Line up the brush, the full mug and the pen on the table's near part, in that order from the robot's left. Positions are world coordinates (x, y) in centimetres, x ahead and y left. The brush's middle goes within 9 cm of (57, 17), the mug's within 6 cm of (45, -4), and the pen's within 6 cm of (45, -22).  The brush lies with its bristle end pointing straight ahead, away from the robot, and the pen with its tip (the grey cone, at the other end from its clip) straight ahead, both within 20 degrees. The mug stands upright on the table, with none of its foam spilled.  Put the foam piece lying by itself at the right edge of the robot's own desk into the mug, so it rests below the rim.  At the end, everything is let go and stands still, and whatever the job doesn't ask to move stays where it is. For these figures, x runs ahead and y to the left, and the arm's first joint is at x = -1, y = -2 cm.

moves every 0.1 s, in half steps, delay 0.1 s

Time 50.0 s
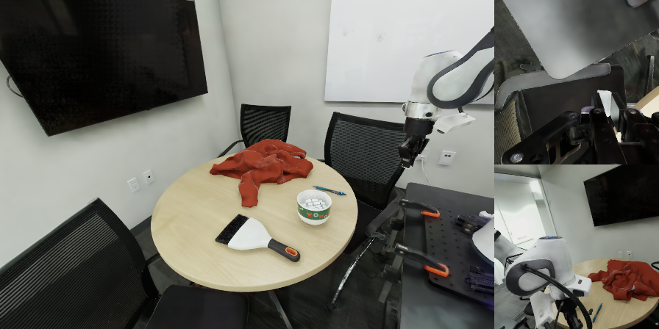C528 R622600410498600494411496454014e658452339

R338512509504474494490
R340514507506472494490
R344516499508472494490
R346516495508472492490
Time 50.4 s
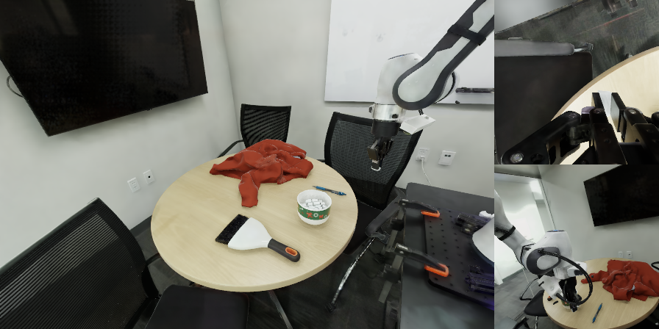C528 R595600409497600493418494443013e644451346

R349516487510472492490
R351516485512472491490
R353518481514472491490
R353522477514474491490
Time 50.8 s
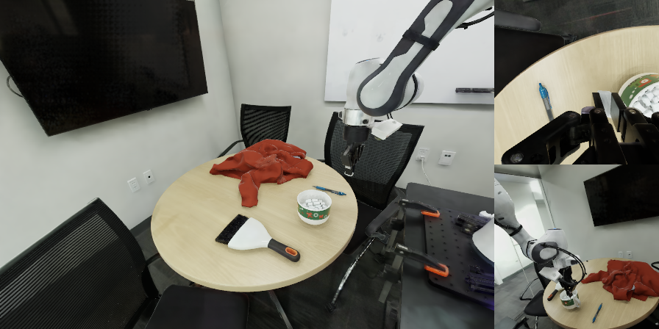C528 R569600403497600494427493432013e625451345

R361532478514476491490
R367544480512478491490
R403558490510482492490
R436570501510488492490
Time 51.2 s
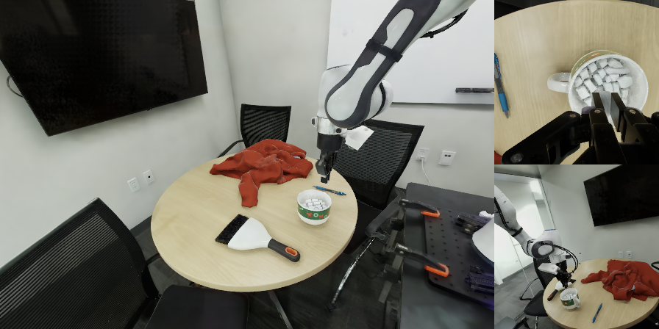C528 R547602396497600497436495423013e608455340

R475558515508494492490
R497542526508498494490
R507524530508500496490
R507514526506500498490
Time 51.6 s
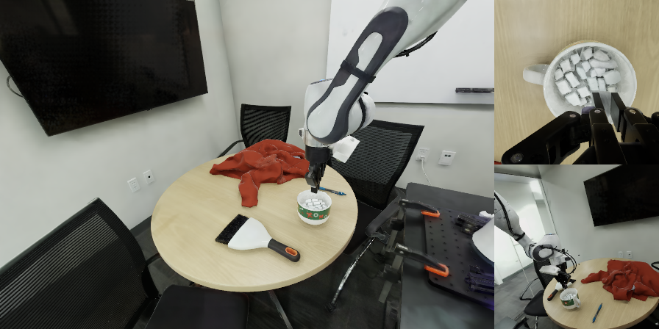C528 R543608395500600498438498421013e598459337

R507510520
R507510516
R507512514
R504510510
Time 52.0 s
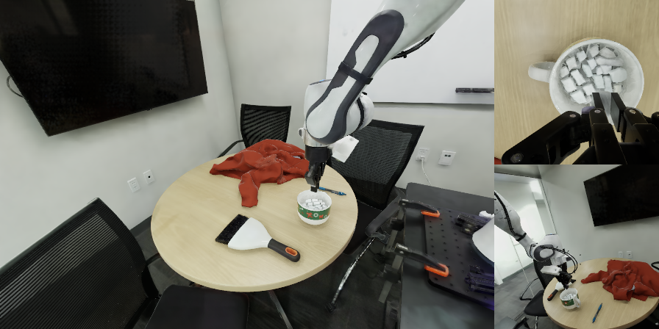C528 R543608397500600499438499421013e597459338

R502508504
hold
hold
hold
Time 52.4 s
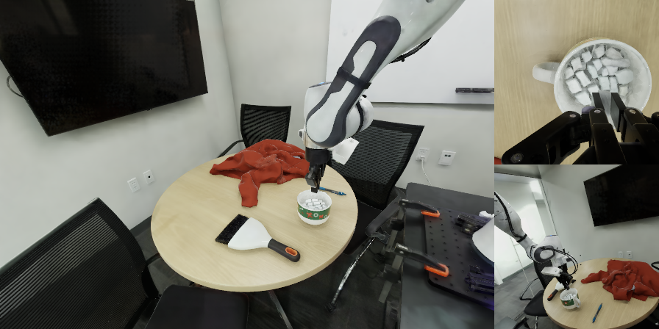C528 R544610398501600500438501421013e596460338

hold
hold
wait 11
R500518498
R500536496
